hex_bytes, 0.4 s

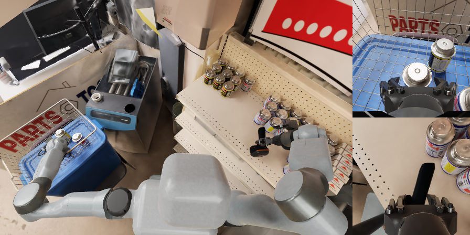R 454 894 321, -14 95 28, 99 11 12, 54. L -805 1181 382, -52 82 24, 50 6 86, 89. Camera 945, 0 89 47, 100 0 0

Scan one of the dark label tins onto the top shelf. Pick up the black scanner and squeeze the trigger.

800800800800800800DBD7FE7FF80480C7F6809770
